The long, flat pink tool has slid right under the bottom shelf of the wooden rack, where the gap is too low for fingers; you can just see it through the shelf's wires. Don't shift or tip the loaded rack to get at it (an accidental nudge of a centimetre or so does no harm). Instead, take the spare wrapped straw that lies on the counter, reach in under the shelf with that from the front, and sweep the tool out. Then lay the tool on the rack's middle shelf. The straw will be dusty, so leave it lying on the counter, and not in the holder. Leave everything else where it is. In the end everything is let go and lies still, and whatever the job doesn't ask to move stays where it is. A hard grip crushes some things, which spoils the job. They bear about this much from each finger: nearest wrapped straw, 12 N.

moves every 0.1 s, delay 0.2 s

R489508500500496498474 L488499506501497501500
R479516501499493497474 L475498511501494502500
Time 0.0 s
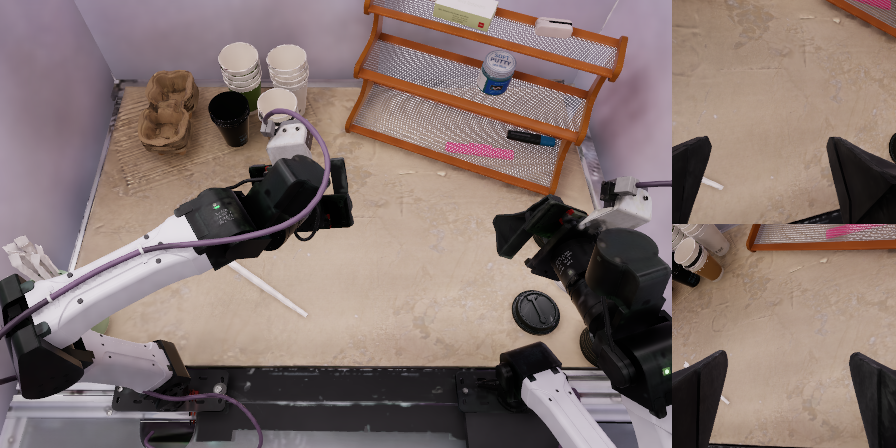C561 R569663339490535593590543493087 L494678358529558576594469488086

R460531502499487493481 L452495521502489504500
R458539506500490492500 L432491530504484506500
R455542512502492491500 L420487534505482507500
R450540514504491492500 L418487533505483508500
R444534514506488494500 L420490532503483509500
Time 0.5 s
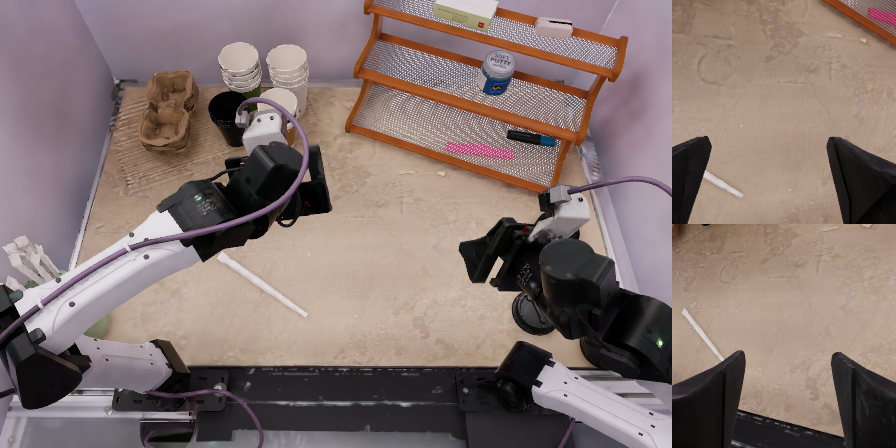C561 R553676336470542585593535516061 L481677365517558580596472499086

R436531510507483495500 L422492531502484510500
R431530507508480496500 L431493528501487509500
R427529504508477497500 L439492526501489508500
R424528500507474497500 L455490521502493506500
R421526497508472498500 L467488520503495505500
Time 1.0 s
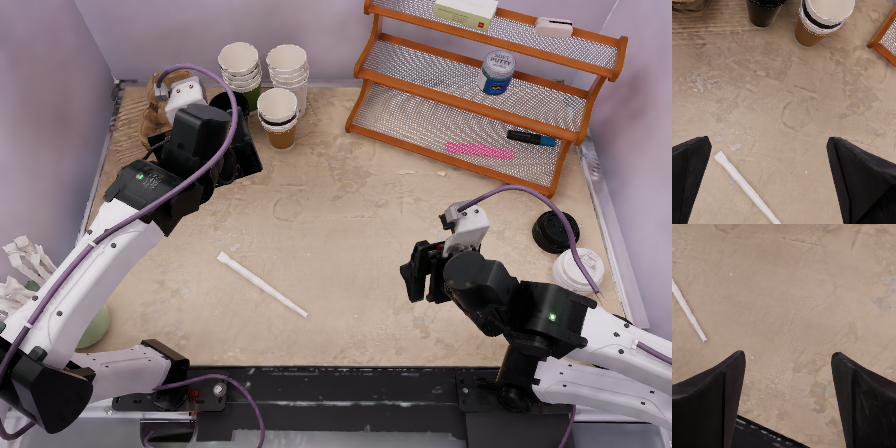C561 R530700339460550577592517536061 L448676378488557581595482526086

R419524494508471499500 L481485517504498503500
R418524491509470500500 L488482515506499502500
R419522491509471501500 L494481513506499500500
R419522491509471502500 L497481511507500500500
R432520494509476504500 L498482510507499499500
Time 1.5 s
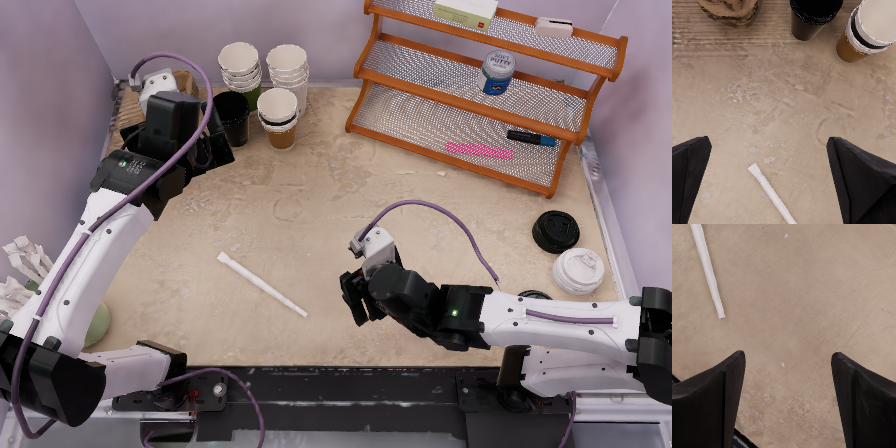C561 R508718336447557562578504563061 L439677381481559579594489531086

R440512498508481508500 L498483510506500499500
R453499502508488512500 L498483509506499499500
R462493504507492513500 L498483509506499499500
R470487504506495512500 L499485508506499499500
R477485503505497511500 L499490506504500499500
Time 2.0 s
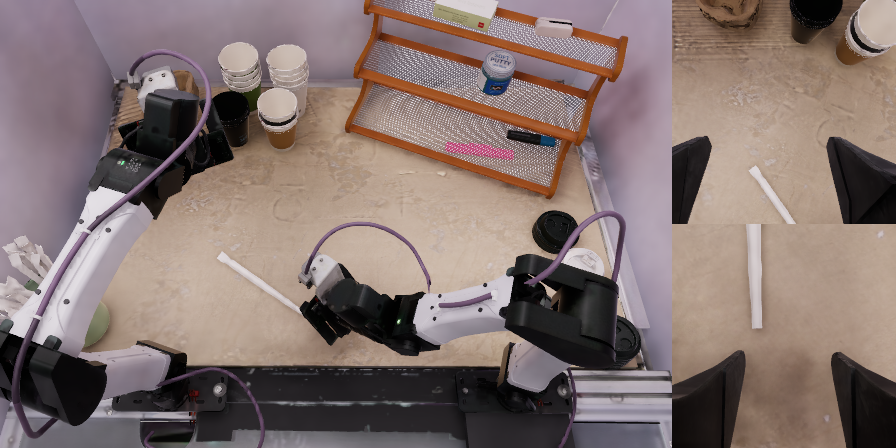C561 R492736334438561550561498579061 L438676382481558579594488531086

R483485502504498509500 L499495503
R486485501503498507500 L499498501
R489488500502499505500
R491490500502499504500
R491490500502499504500
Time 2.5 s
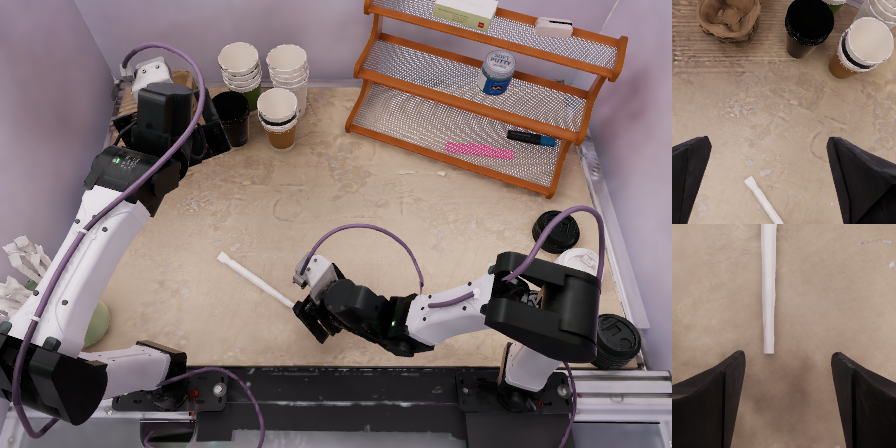C561 R488736335433555550559499581061 L438672384481554582594486531086

R491490500502499504500
R493491501502499503500
R495493501
R496495502
R497496501
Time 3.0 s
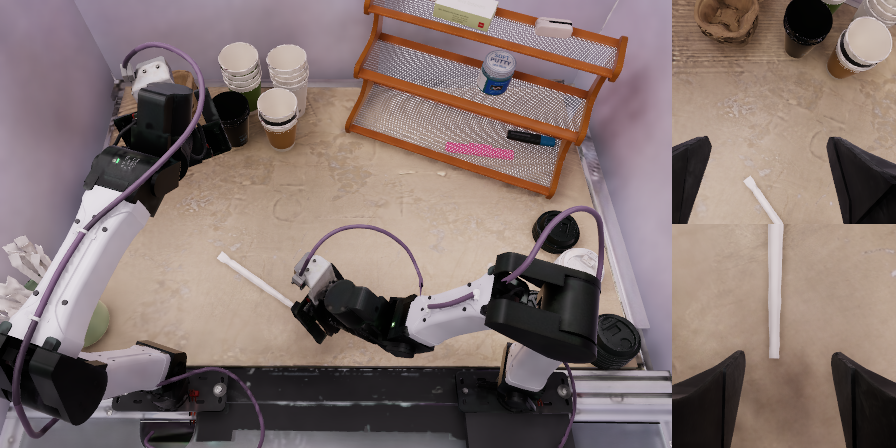C561 R487734335431553550558499581061 L438672384482554582594486530086

R497496501
R499498500
hold
hold
hold
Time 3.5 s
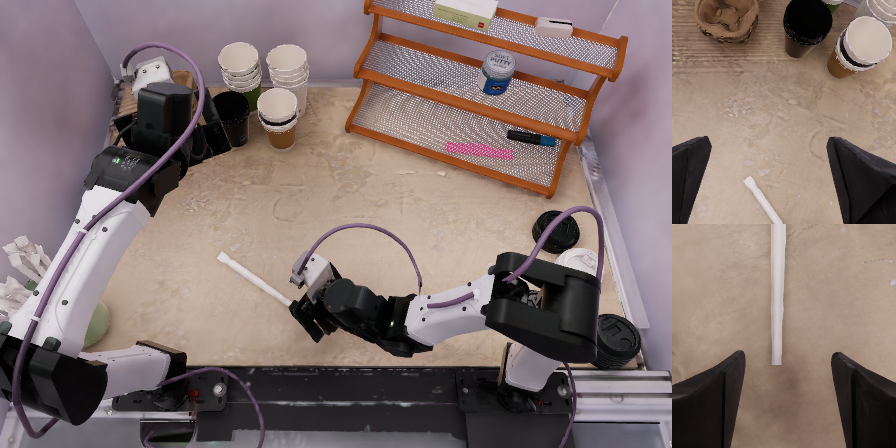C561 R485733335430552550558500581061 L438672384482554582594486530086

R499504500500500500463
R497508500500500500463
R493515500500500500473
R490522499
R491521499
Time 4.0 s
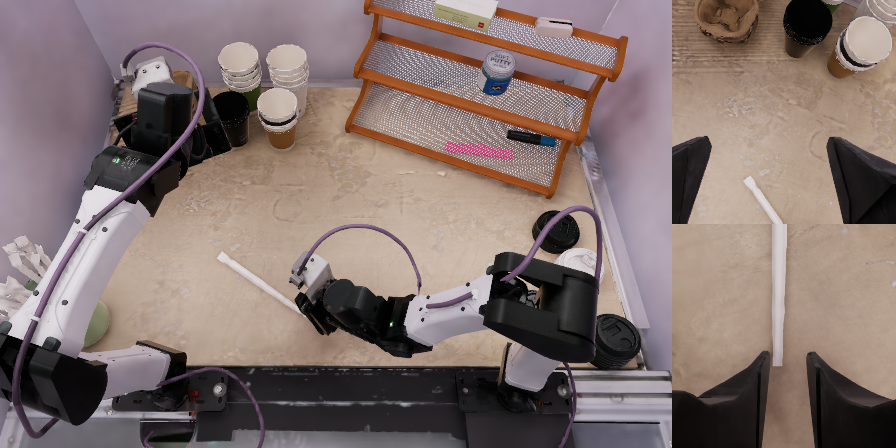C561 R485734335430551550558500582025 L438672384482554582594486530086

R492516501
R494508503501502503500
R495505503501502503500
R497504503
R500505502
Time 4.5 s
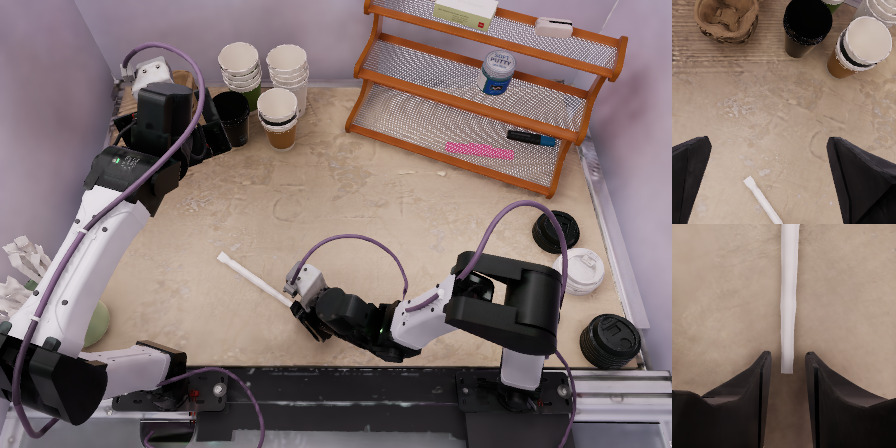C561 R483741334430553549557499582024 L438672384482554582594486530086

R501505502
R502505502
R503506502
R503506502
R503506502
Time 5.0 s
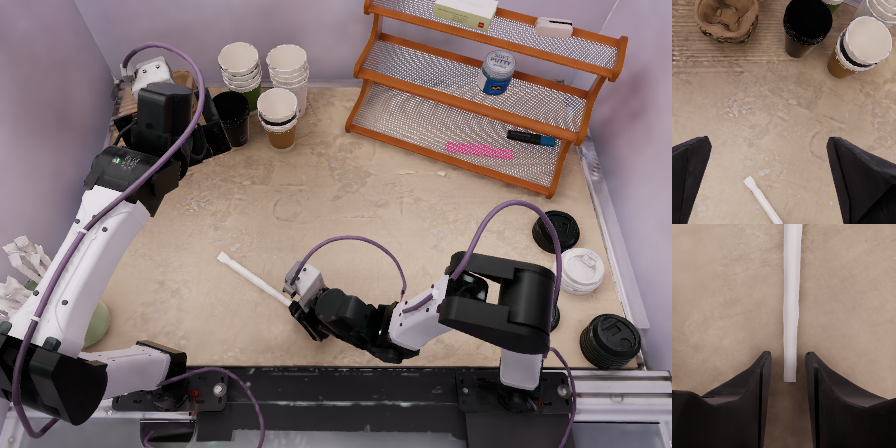C561 R481741334429551549557500582024 L438672384482554582594486530086

R504506501
R504506500
R504505500
R504505500
R504505499
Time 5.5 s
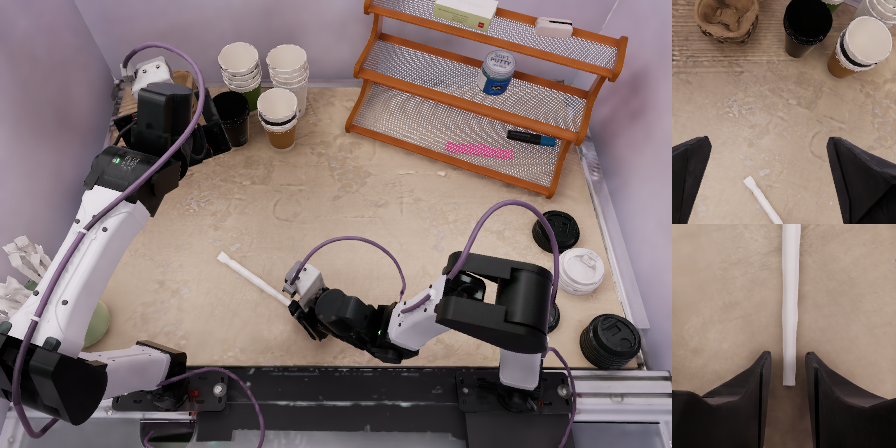C561 R481741335429550550557500582024 L438672384482554582594486530086

R504505499
R504505499
R504505499
R504505499
R504505499
R504505499
R504505499
R504505499
R504505499
R504505499
R504505499
R504505499
R504505499
R504504499
R503504499
R503504499
R503504499
R503503500499500498483
R502503499499500499483
R501503498499499499489
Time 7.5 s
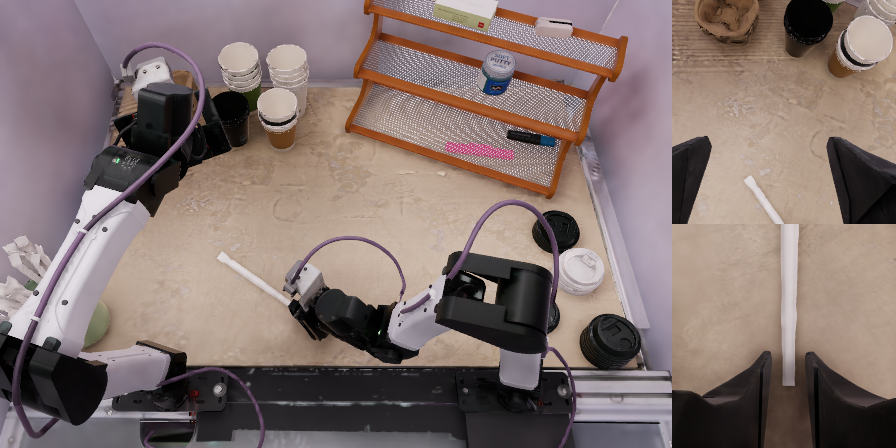C561 R481741335429550551558500581021 L438672384482554582594486530086

R500503497
R500503497
R500503497
R500503497
R500503497
R500503497
R500503497
R500503497
R500503496
R500503496
R500503497
R500498497
R499493497499498500500
R498482498500498501500
R497471499501498503500
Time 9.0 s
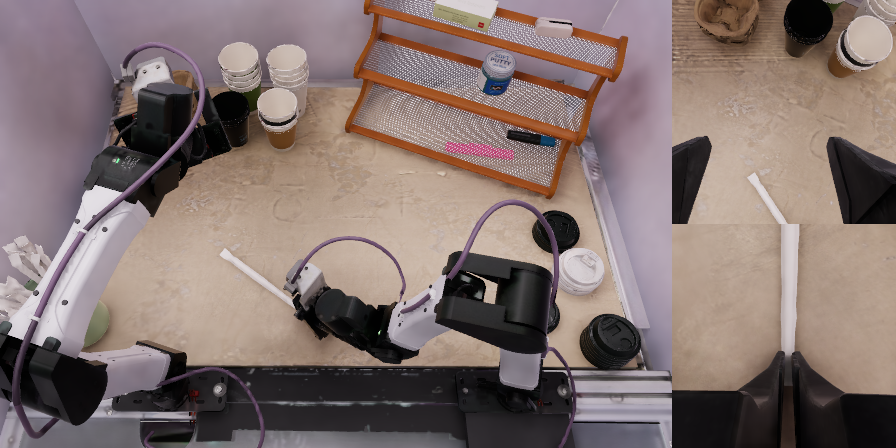C561 R482741336430550552559499580004 L438672384482554582594486530086

R500454502502500505500
R501439507504502508500
R519435516505510511500
R537437525505518512500
R556450530504525511500
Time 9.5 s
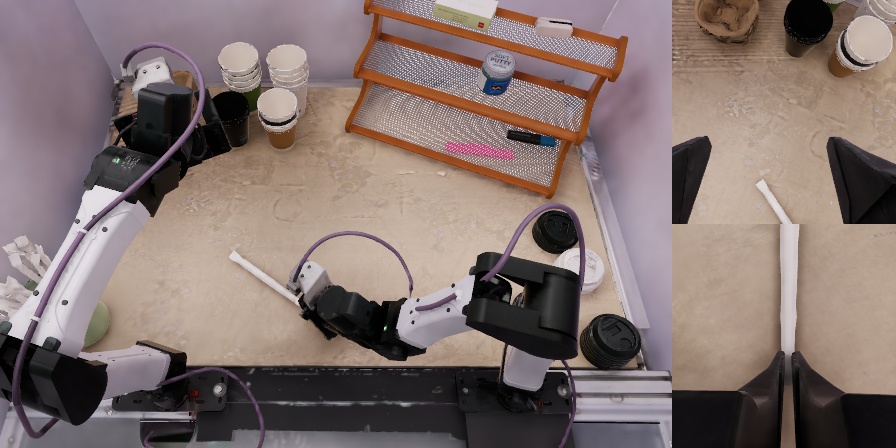C561 R487737334435556551560496580004 L438672384482554582594486530086

R568462534503529508500
R570468532503530508500
R570470530503530508500
R570473527502531507500
R571476525502532507500
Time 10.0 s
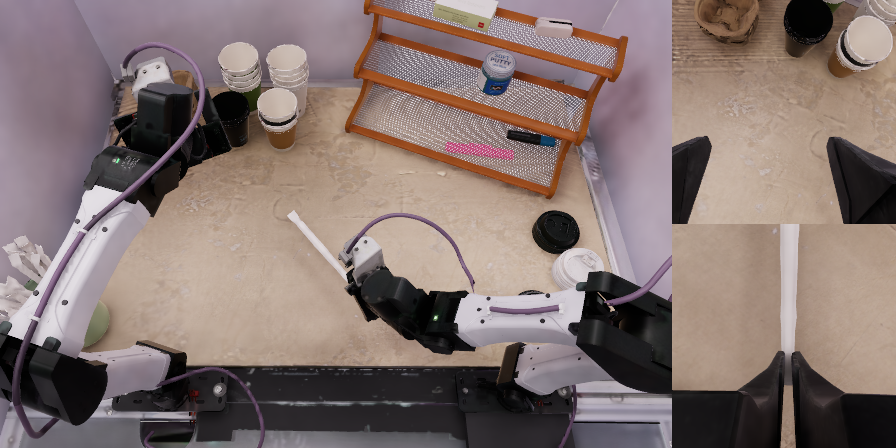C561 R512726342452555569580495560004 L438672384482554582594486530086

R572482521501534506500
R574488516500535505500
R573493512499535505500
R572496509499535505500
R568500506499534505500
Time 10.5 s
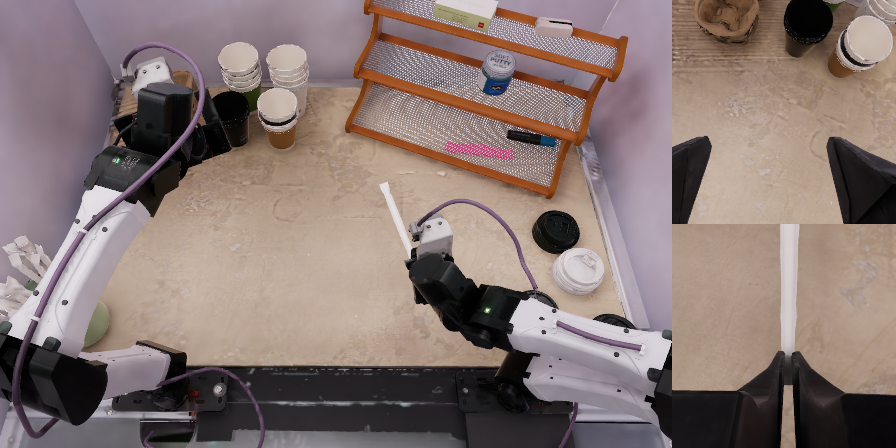C561 R542723348484557580597495523004 L438672384482554582594486530086

R564501504500532505500
R555503502501527506500
R549503502503523506500
R535501503505516507500
R523499505506510507500
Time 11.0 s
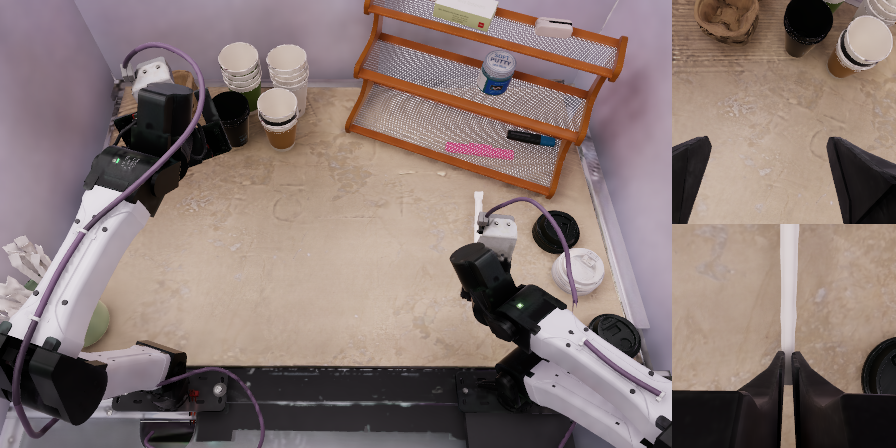C561 R571727347520564574598492480004 L438672384482554582594486530086

R511496508507505507500
R505494511507502506500
R499492513508499505500
R496489515509498505500
R494487516510497504500
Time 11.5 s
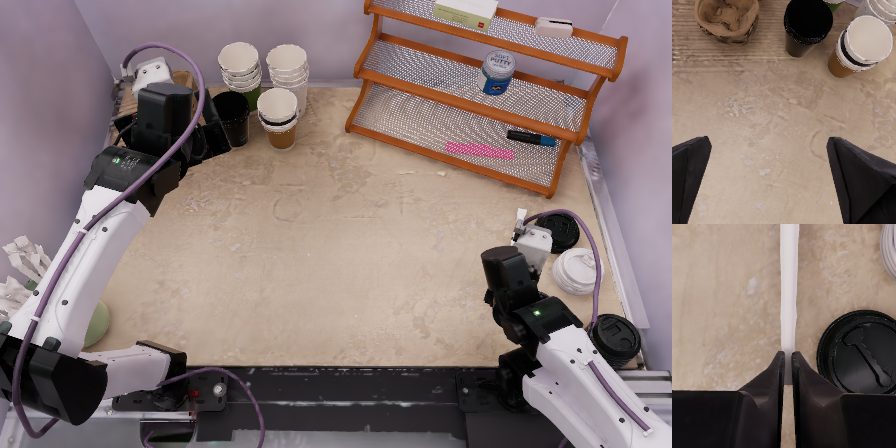C561 R583731343531567568593494463004 L438672384482554582594486530086

R493486517510498504500
R493486517510498504500
R493486517510498504500
R493486517510498504500
R493486517510498504500
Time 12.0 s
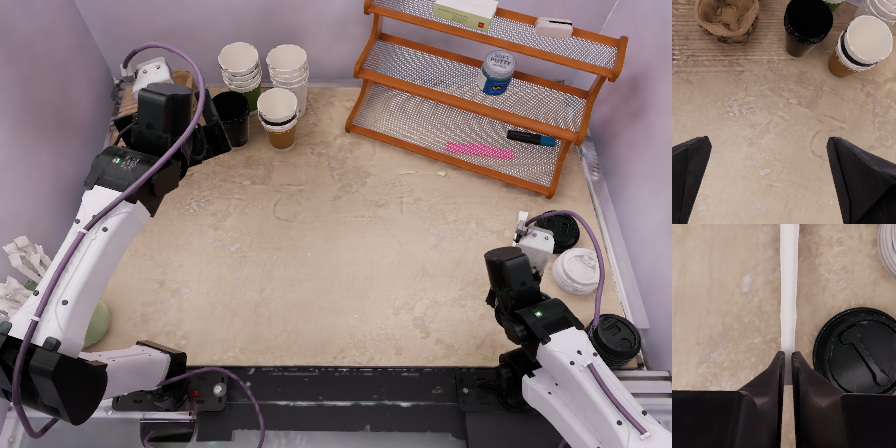C561 R583732343531567567593494464004 L438672384482554582594486530086

R493486517510499504500
R494488515509499503500
R496490512507500502500
R497493508505500502500
R498496505503500501500
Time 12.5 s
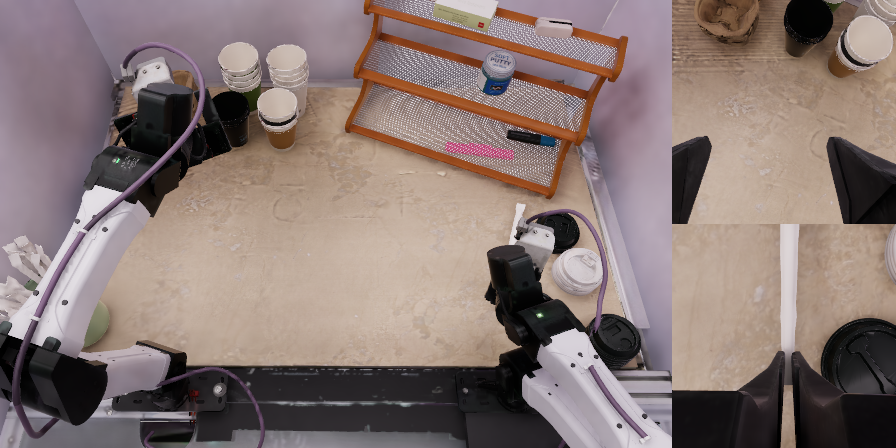C561 R582730345528564571594498465004 L438673384482554582594486530086

R499498502
hold
hold
hold
hold
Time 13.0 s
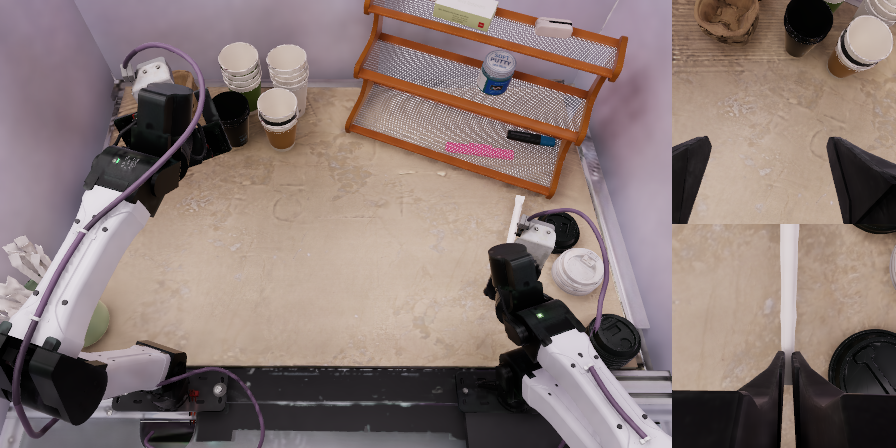C561 R581728347527562574594500465004 L438673384482554582594486530086

R501504500
R502506502
R503511505
R503516507
R504518510
R502516514
R502512518
R502508522503498501500
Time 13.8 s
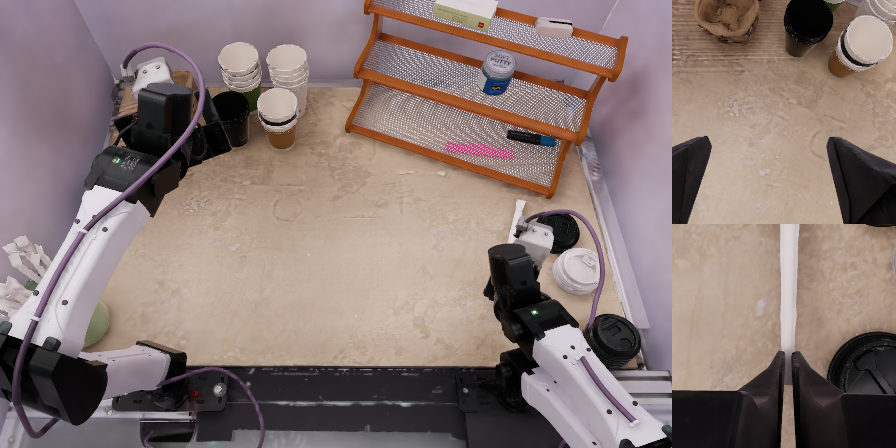C561 R583734348529563572593499463004 L438673384482555582594486530086

R503505526504498501500
R503502528504498501500
R504500531504497501500
R504497533504497501500
R505492539506497502500
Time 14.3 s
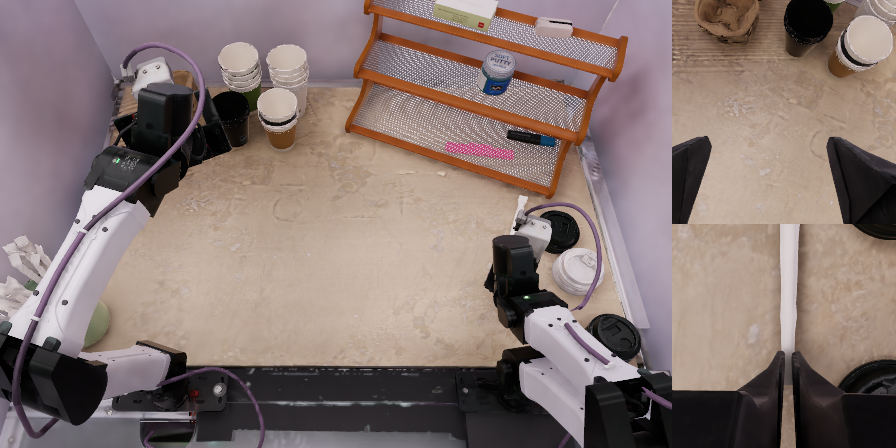C561 R586739354530565569593497462004 L438673384482555582594486530086

R505488546507497502500
R506488550507497502500
R507488552506497501500
R508489552505496501500
R509490551505497501500
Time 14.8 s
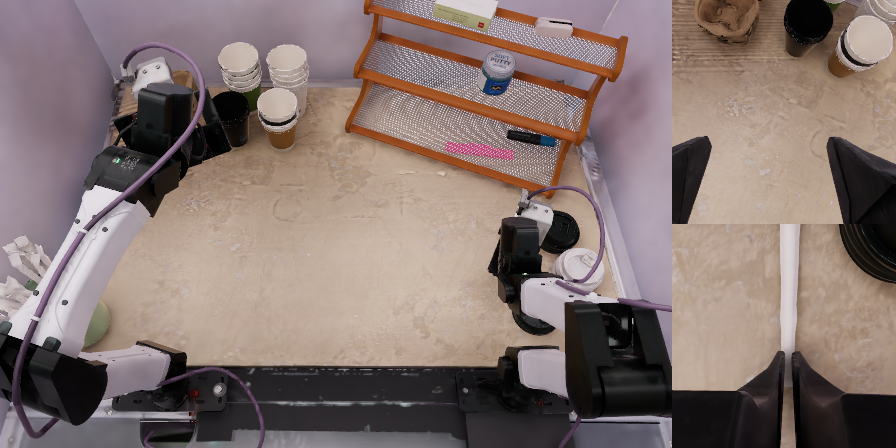C561 R590742366530567568593498462004 L438673384482555582594486530086

R510491549504497501500
R509492547504497501500
R508494544503497501500
R508494541502497501500
R508495537502498501500
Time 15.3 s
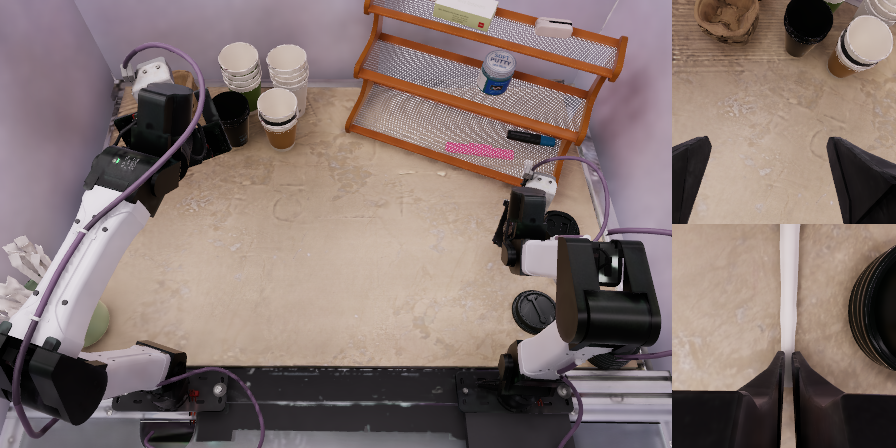C561 R594742380529567569593498463004 L438673384482555582594486530086

R507496532
R506497525
R504498520500498501500
R503497515
R502497511
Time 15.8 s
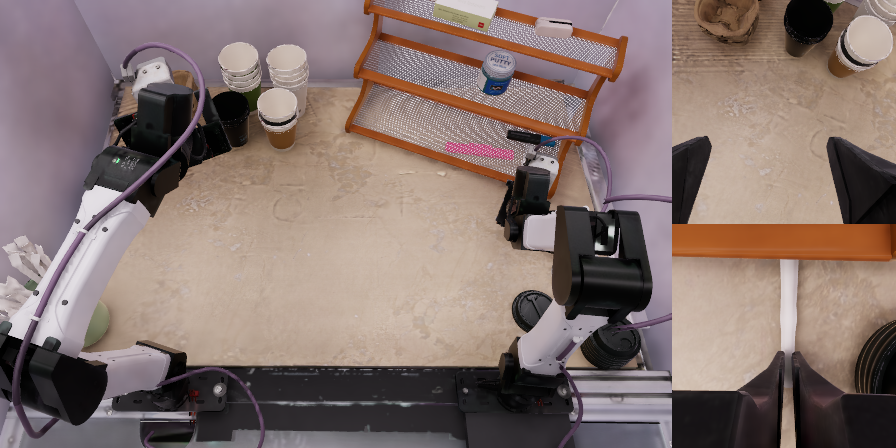C561 R597742390528566570593499464004 L438673384482555582594486530086

R500498507
R500498505
R500499505
R500498505
R501498504
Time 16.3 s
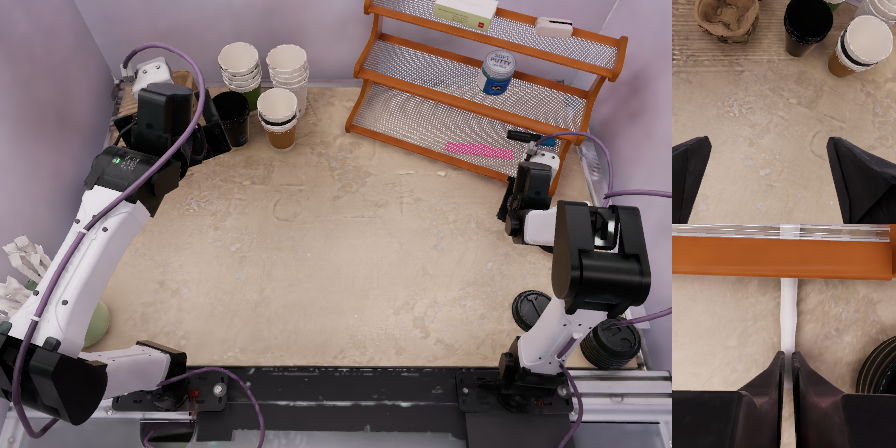C561 R597742393527566570593500464004 L438673384482555582594486530086

R501499502
hold
hold
hold
hold
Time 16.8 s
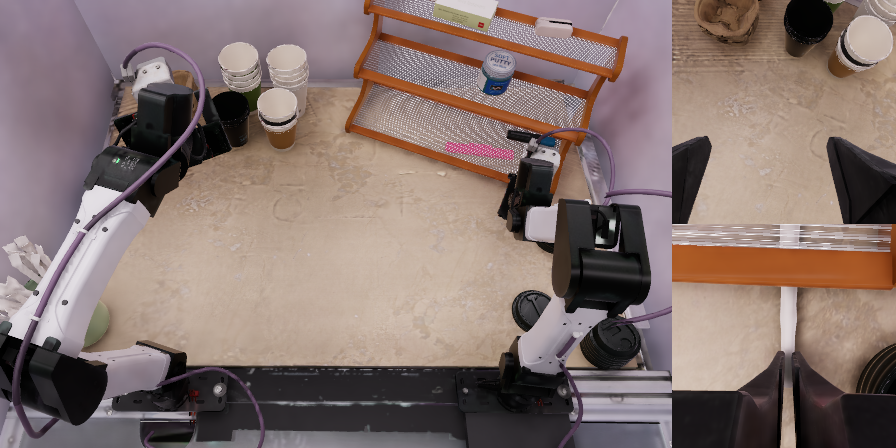C561 R597741394526567570594500465004 L438673384482555582594486530086

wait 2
R499500501501498500500
R499501501500497500500
R498501502500493500500
R498500503500490500500
R496499505500486500500
R494498506501483500500
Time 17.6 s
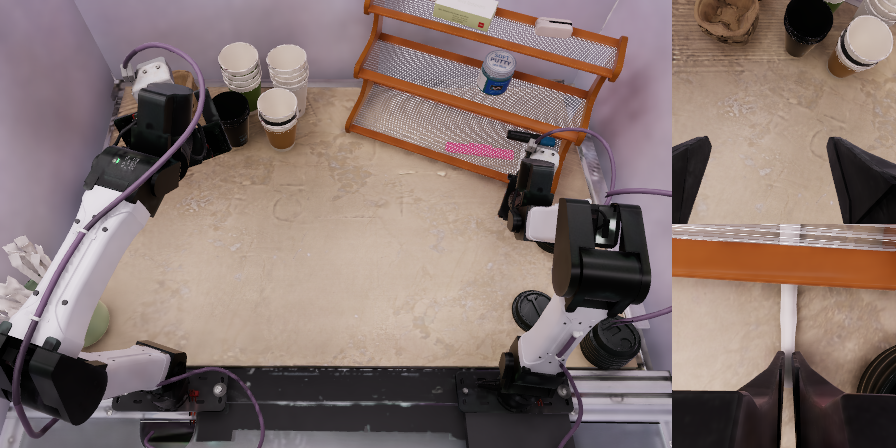C561 R597742394524567570595500468004 L438673384482555582594486530086

R492498508501480500500
R491498508501479500500
R490498510501478500500
R488498510500477501500
R487499510500476501500
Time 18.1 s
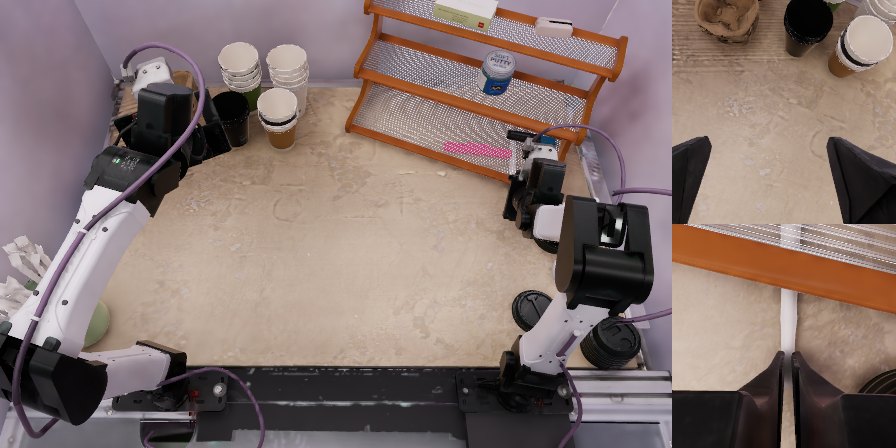C561 R597742395511568573599500486004 L438673384482555582594486530086

R486500509499476501500
R484501507499476501500
R482502505498477501500
R479502504498478501500
R478502504498479501500
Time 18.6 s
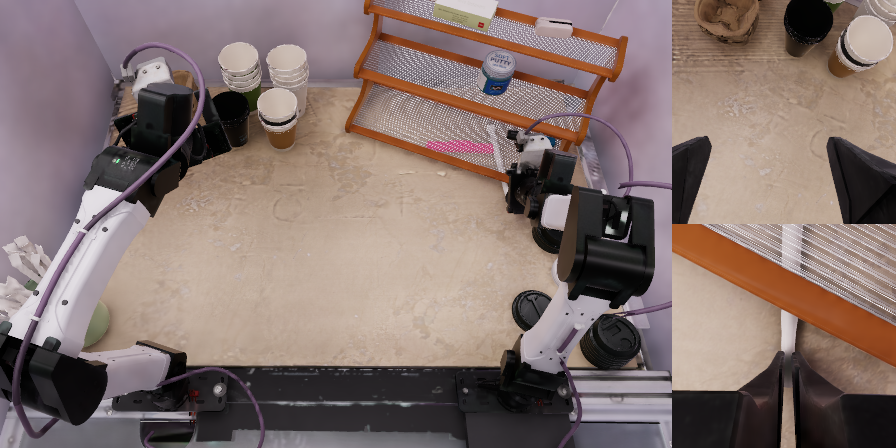C561 R595741400493567574599499510004 L438673384482555582594486530086

R476502504498481501500
R474503504498481502500
R471503503498483502500
R467503502498483502500
R461502497497485502500
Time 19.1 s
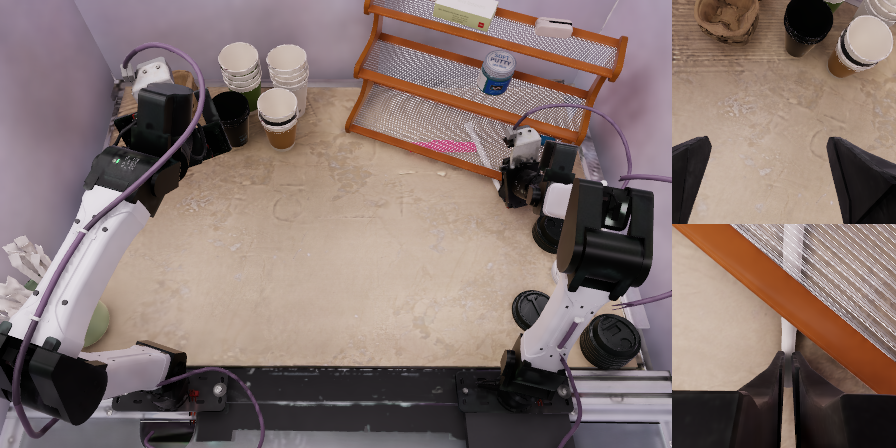C561 R591741404479568570596499529004 L438673384482555582594486530086

R459501493497486502500
R460501488498488502500
R461500485498490502500
R463499479498491502500
R463499473498492501500
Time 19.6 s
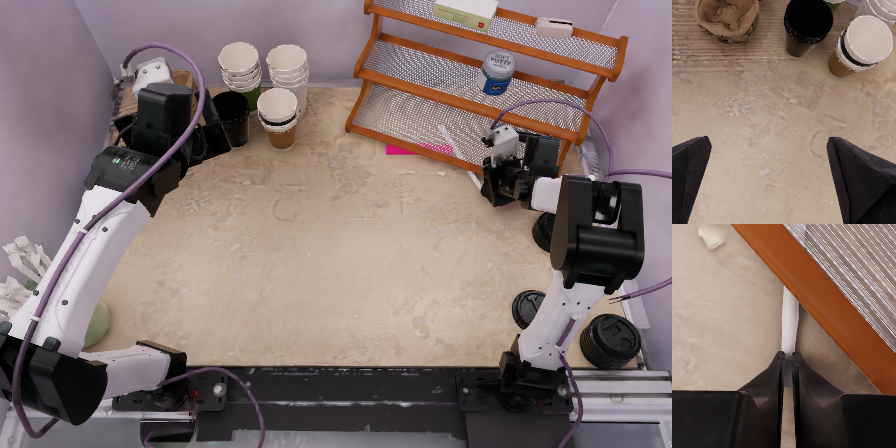C561 R581742404470569565590499543004 L438673384482555582594486530086

R467497468499491501500
R471497466499491501500
R478496464499491501500
R480496463500490501500
R480496460500489501500
